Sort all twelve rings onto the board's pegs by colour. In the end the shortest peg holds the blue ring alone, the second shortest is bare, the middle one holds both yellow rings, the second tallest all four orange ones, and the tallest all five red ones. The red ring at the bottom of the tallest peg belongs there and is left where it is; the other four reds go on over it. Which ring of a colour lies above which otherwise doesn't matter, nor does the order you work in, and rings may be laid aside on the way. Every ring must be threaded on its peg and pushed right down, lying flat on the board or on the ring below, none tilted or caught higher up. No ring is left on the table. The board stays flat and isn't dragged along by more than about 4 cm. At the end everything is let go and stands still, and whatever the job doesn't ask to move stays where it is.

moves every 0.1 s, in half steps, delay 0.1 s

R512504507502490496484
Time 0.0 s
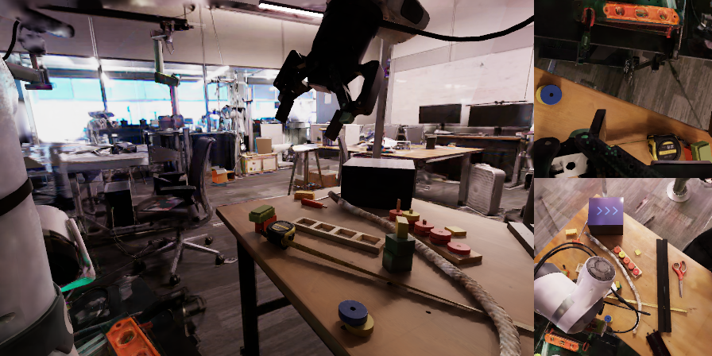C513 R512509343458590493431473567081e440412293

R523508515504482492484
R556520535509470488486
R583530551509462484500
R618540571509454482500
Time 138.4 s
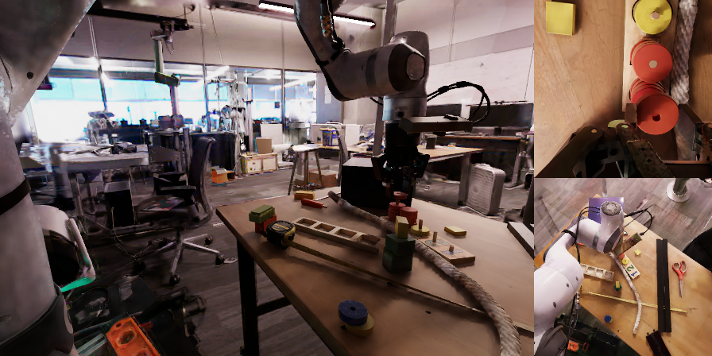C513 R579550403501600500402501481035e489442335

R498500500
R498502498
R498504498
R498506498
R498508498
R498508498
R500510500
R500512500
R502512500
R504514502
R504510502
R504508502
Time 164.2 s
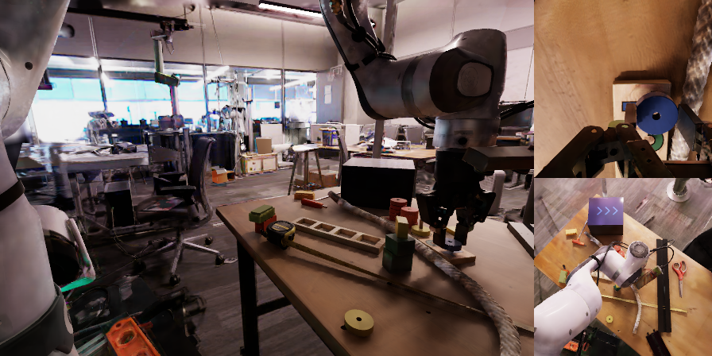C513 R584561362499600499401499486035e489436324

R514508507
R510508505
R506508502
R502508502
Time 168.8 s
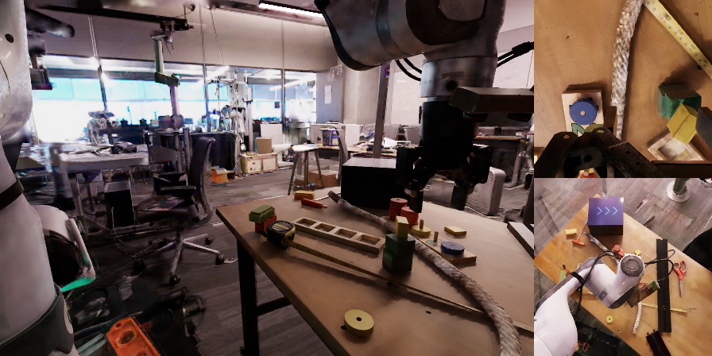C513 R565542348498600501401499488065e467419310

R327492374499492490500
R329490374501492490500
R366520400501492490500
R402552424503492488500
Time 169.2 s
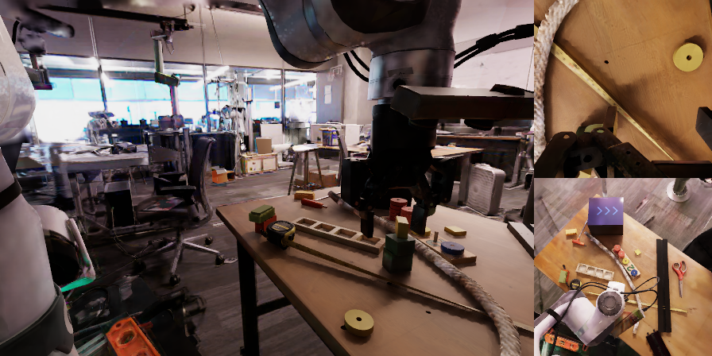C513 R539543330498600500401498487065e448413298

R450576457503492490500
R485588477500492492500
R505574486498492496500
R515560489496492498500
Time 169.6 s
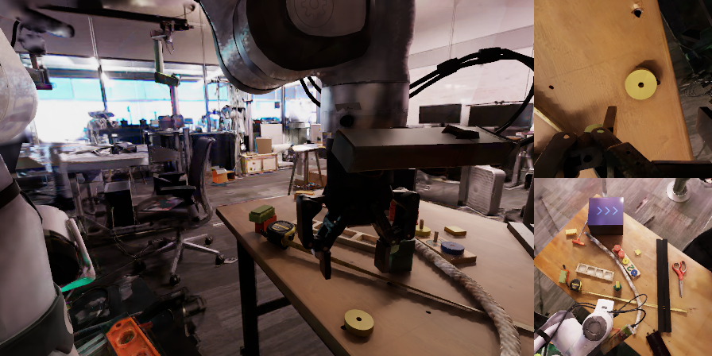C513 R526553323500600501401500486065e440412293

R522538493496494498500
R526520496498494498500
R530508498498494496500
R532500500500494494500
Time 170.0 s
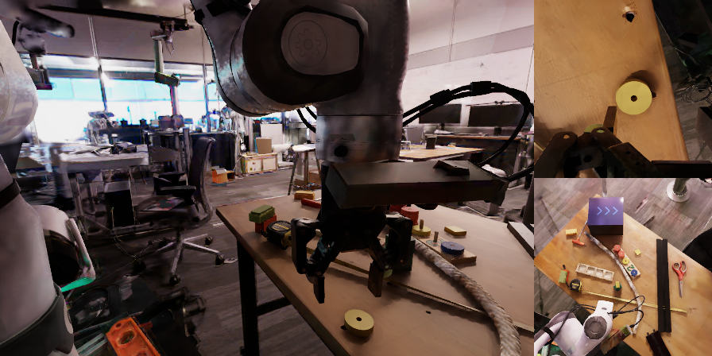C513 R524559322498600500401498486065e446412296

R532498500500494494500
R532498500500494494500
R528500500
R522502501
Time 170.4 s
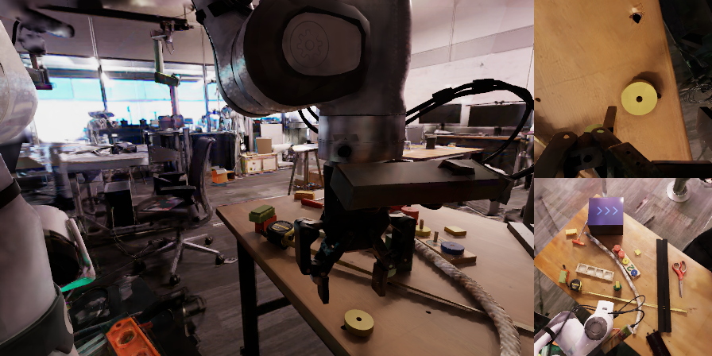C513 R526559322500600501401500485065e446412296

R514502501
R506504500
hold
hold
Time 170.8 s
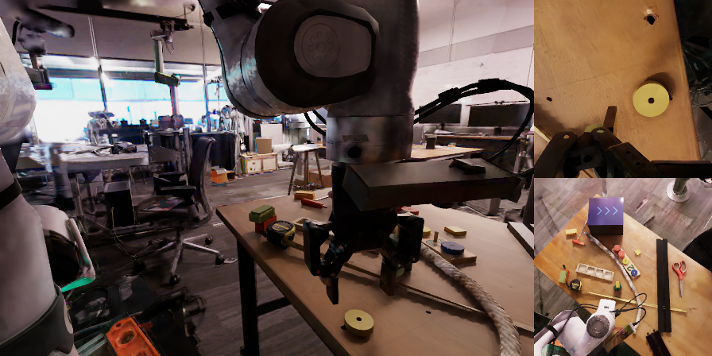C513 R528559322501600500401501483065e448413297

hold
R498496500
R498496500
R498496500
R498496500
R498496500
R498496500
R498496500
R504506500
R510514503502502496500
R510530501
R506546500
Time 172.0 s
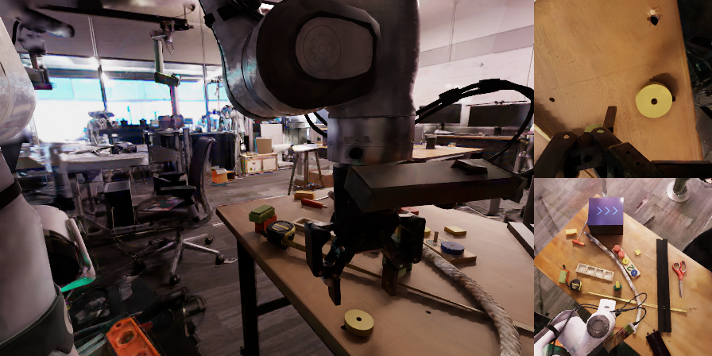C513 R530559322502600500401502483065e449413297

R494554498500500502491
R484556499498500506491
R486542499500500506494
R490530501
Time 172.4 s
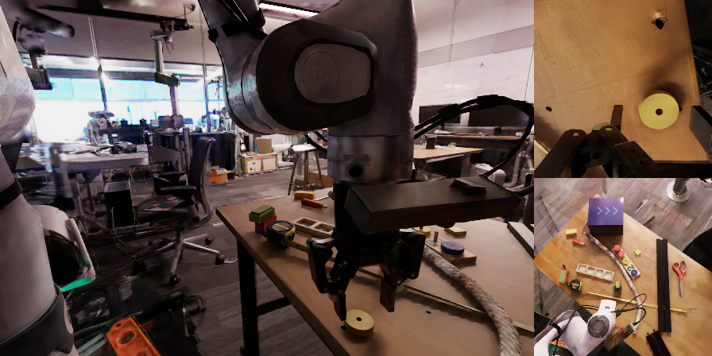C513 R529564322502600500402502483055e453413299

R496518504
R498512504
R498510504
R498510504
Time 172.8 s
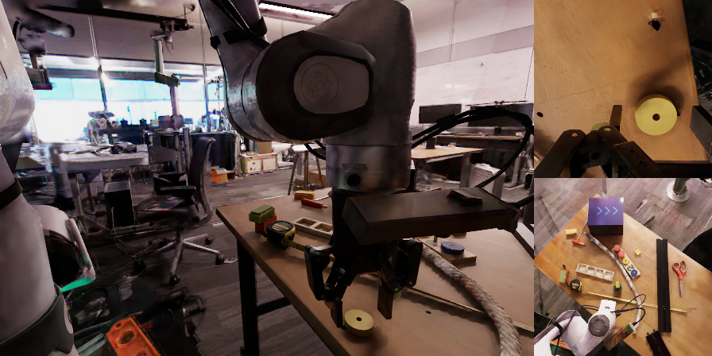C513 R529566322501600499401501483057e455414300

R498510504
R498508502
R500506500
hold
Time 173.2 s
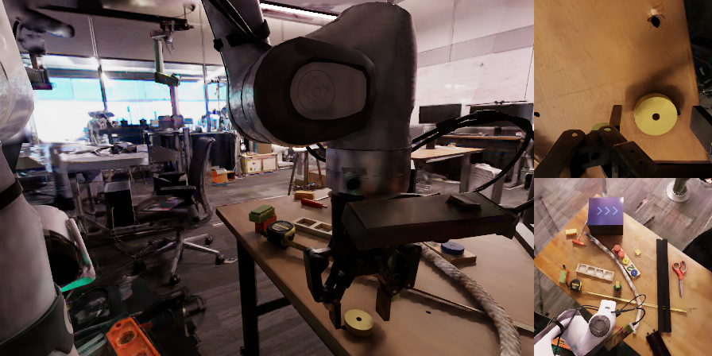C513 R528567322501600500401501483057e456414301

hold
hold
hold
hold
R500500502500500500470
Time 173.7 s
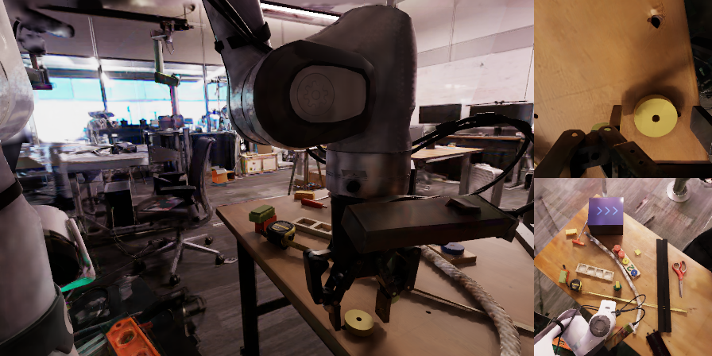C513 R528568322501600500401501483057e457414301

R500502502500500498470
R498502502500500498473
R498502502500500500483
R496504500500500500491
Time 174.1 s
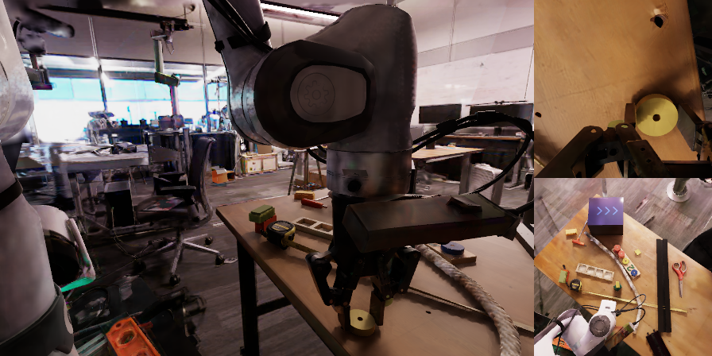C513 R529567322501600500401501483036e457414301

R496504500500500500492
R496504500500500500492
R496504500
R496488500
R494474500500500502490
R494438500
R494404500
R496370500
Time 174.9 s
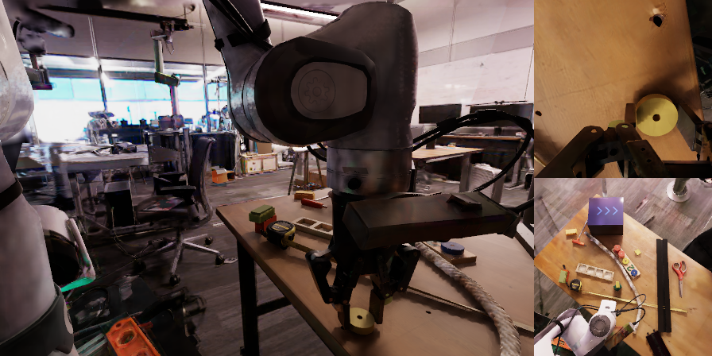C513 R529566322501600501401501483035e454414300

R496350498
R517354519
R538366540
R572406576494502498490
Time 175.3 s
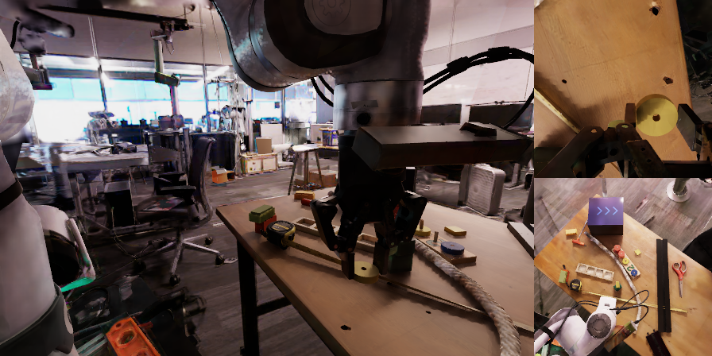C513 R531549325500600503402501482035e443412294

R596444606492502500490
R615476627492504504490
R626500638492504508490
R636510642494506508490
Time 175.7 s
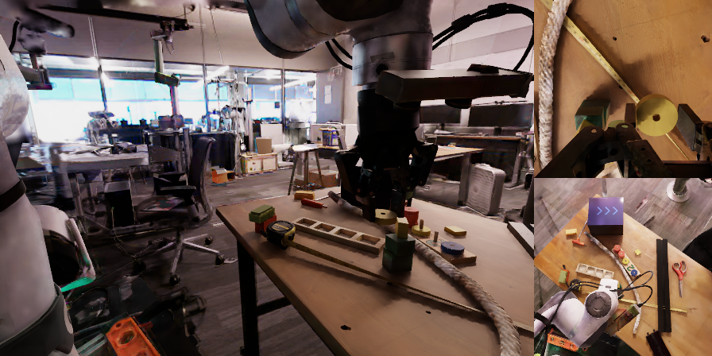C513 R543537340504600503402505481035e446413297

R642514643494506508490
R642512643494506508490
R642508643494504508490
R640508640494504506490
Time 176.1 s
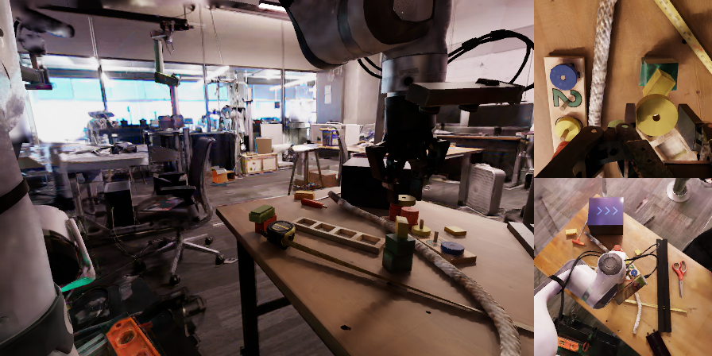C513 R561538361503600502402504481035e464418312

R636512638496506506490
R606542606496506506490
R578568573496506506490
R548582537496506506490
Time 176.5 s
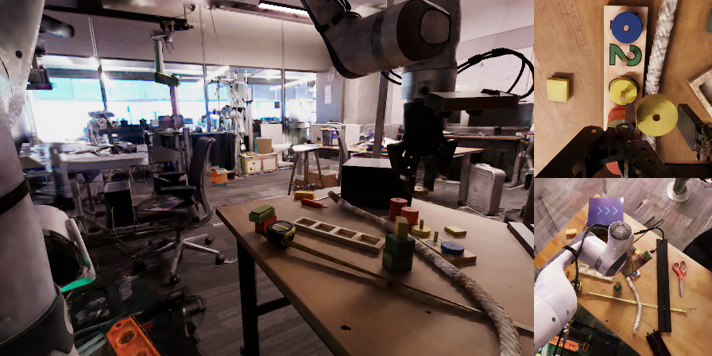C513 R578541380503600502402503481035e479429324

R529582516498506506490
R520556507498506502490
R516530505500506500490
R512510503
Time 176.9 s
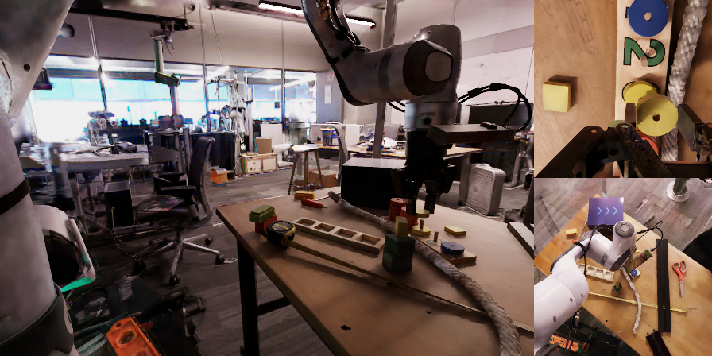C513 R581554382501600500402501481035e486436329

R510500503502506500490
R508496502502506500490
R508496502500506500490
R508496500
R508496500
R508496500
R508496500
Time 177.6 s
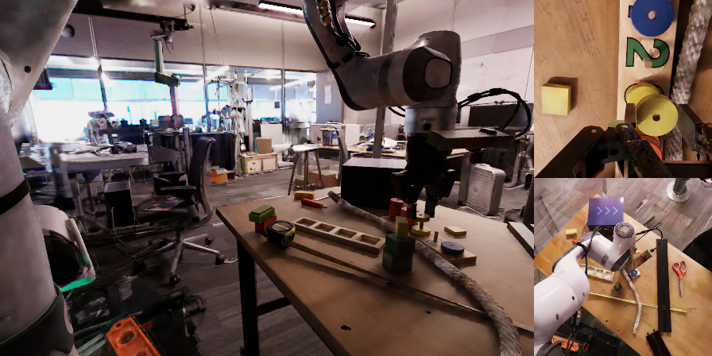C513 R581556383501600500402501481035e487438330

R508496500
R504496498
R502498496
R500498496
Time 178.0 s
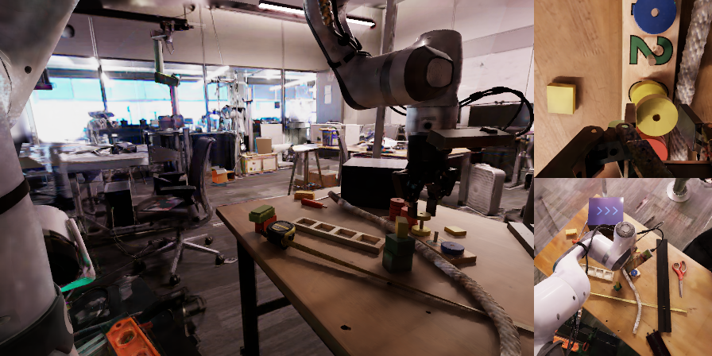C513 R582555383501600501401501483035e487438330

R498500496
R498500496
R498500496
hold
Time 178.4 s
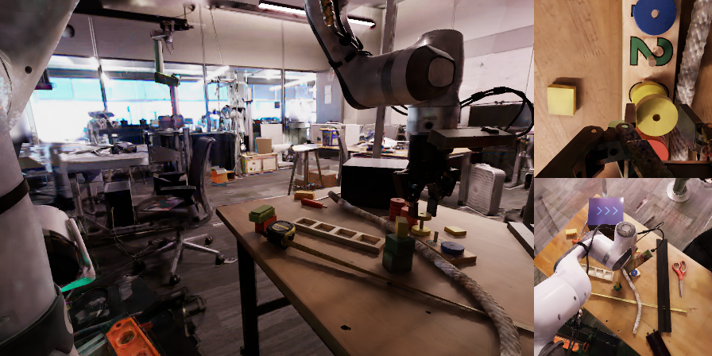C513 R582555383501600500401501484035e488438330

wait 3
R500500502
R500502502
R500504502
R500506502
R500506502
R502508502
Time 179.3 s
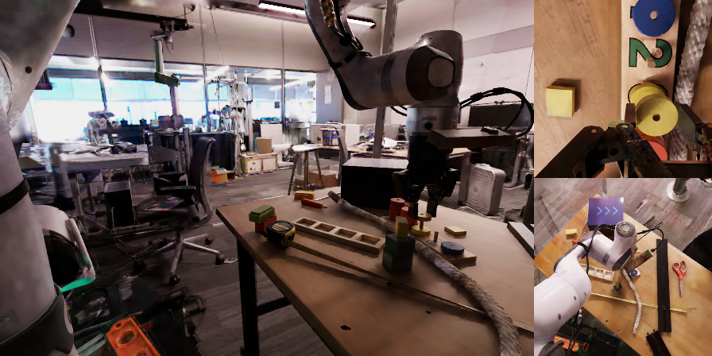C513 R582556383501600499401501483035e488438330

R504506504
R504506504
R506508504
R506508504
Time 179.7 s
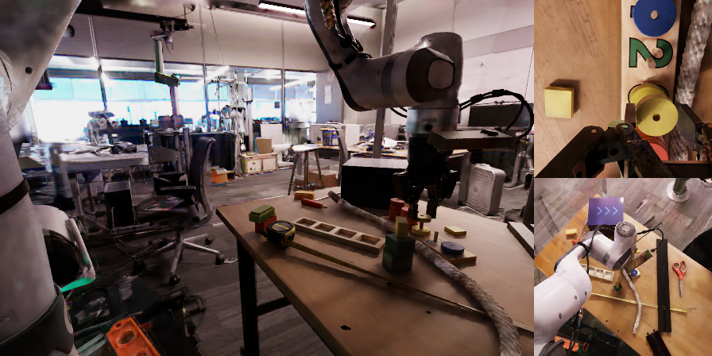C513 R582556383501600499401500483035e488439330

R504508504
R504508502
R502508502
R502506502
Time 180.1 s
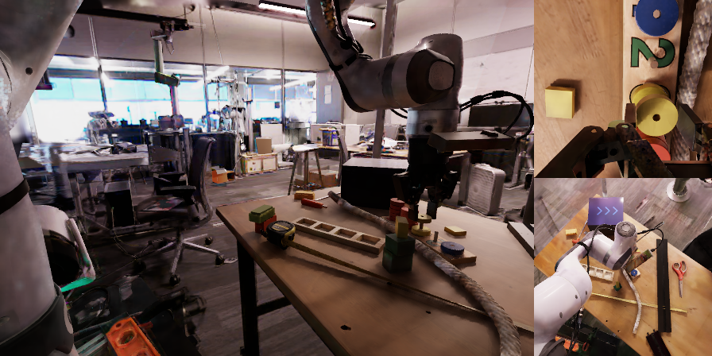C513 R583557383500600499401500483035e488439330

R502502502
hold
hold
hold
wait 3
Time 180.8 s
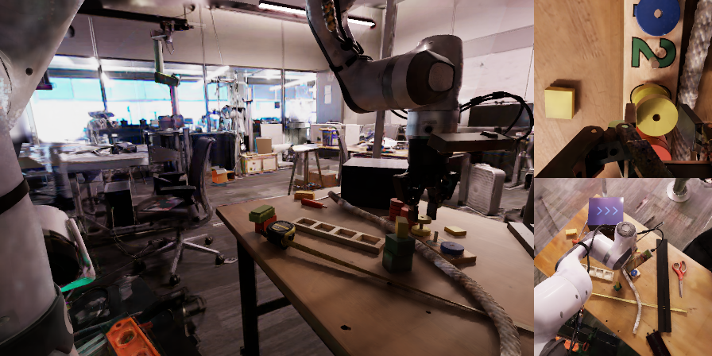C513 R583557383500600499401500483035e489439330

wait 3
R504504502
R508506504502500498490
R508514502
R508518500
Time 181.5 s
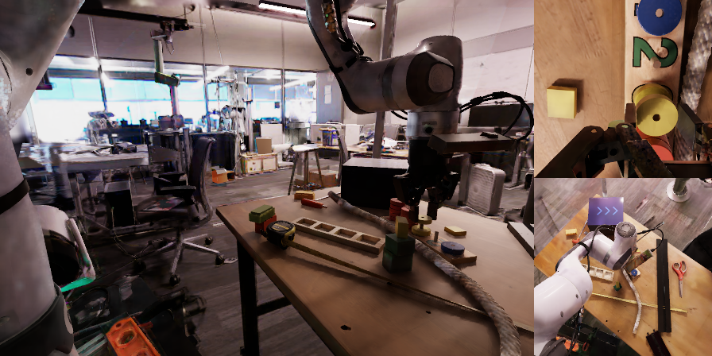C513 R583558384501600500401501483035e489440330

R506522500
R504522498
R500516498
R496510496500500504490
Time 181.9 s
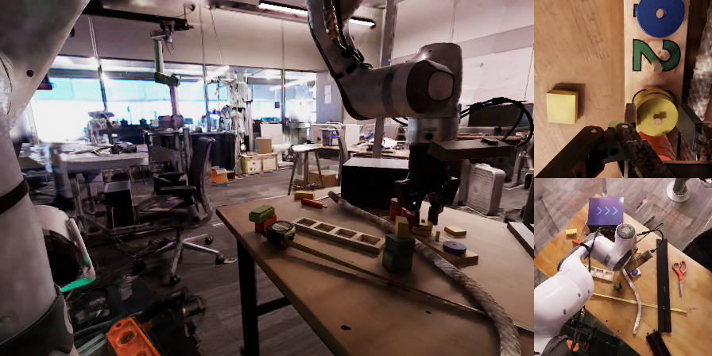C513 R584561383502600500401502483035e490441331

R494502496500500504521
R494498496500500504521
R490484493500500506530
R484468491498500508521
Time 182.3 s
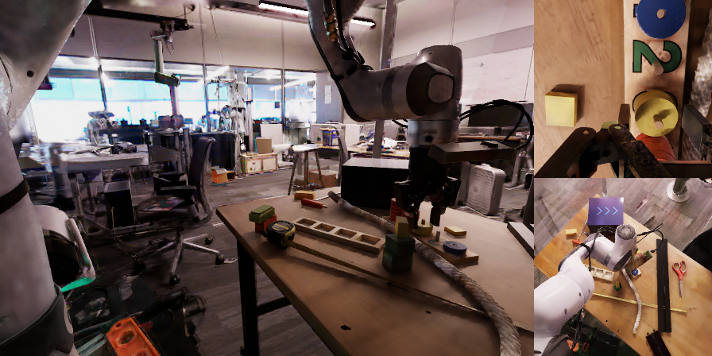C513 R584562383502600500401502484049e490441331

R484434491498500508512
R484402493498500506500
R490372493
R492354492
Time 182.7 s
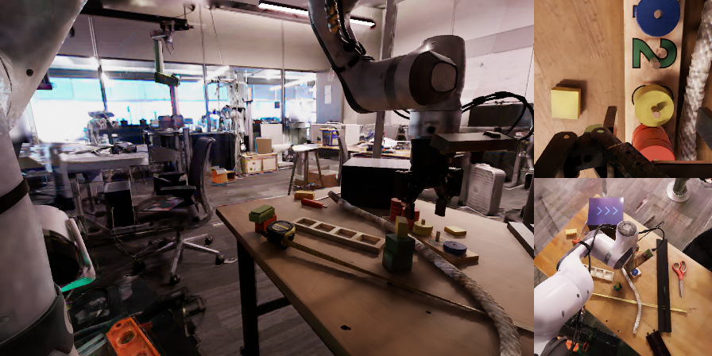C513 R584555384501600499401501484065e489439330

R497346488
R503346486
R507374488498500502500
R512400493500500500500
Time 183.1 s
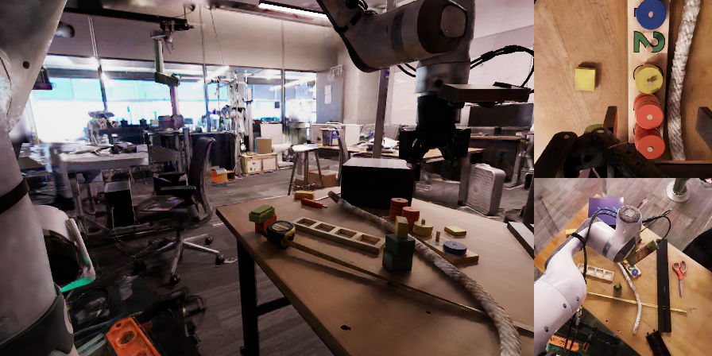C513 R586534384501600500401501484065e485434327

R506442492
R498472492
R493488490
R489494489496498504500
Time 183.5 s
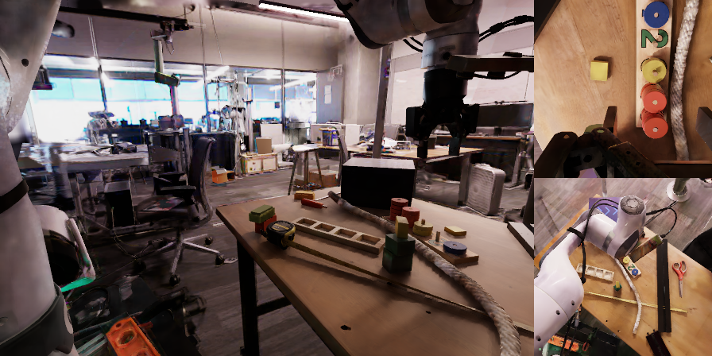C513 R588525385502600502401503484065e484433326

R489494489496498504500
R491494489
R492492492
R494492494
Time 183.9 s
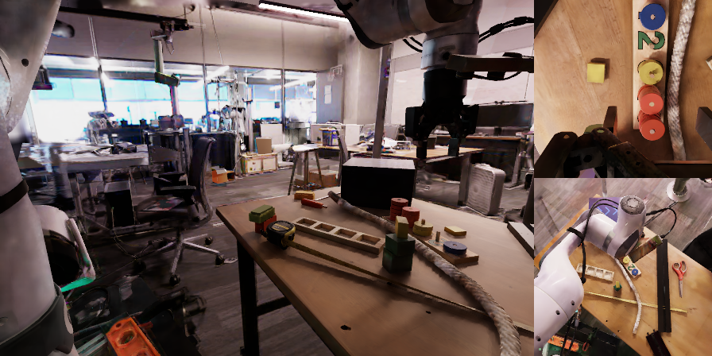C513 R587525384501600501401501484065e484433326

R496492496
R498496498
R498496498
hold
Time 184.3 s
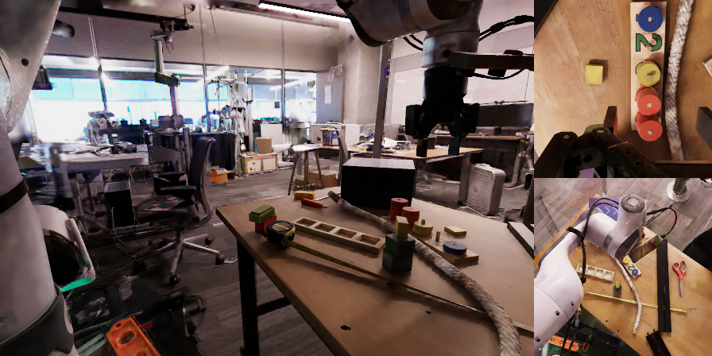C513 R587524383501600500401501484065e484433326

hold
hold
hold
hold
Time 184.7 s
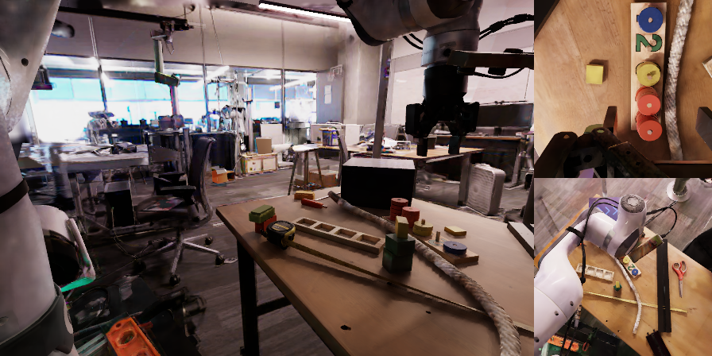C513 R587524383501600500401501483065e484433326

hold
hold
hold
hold
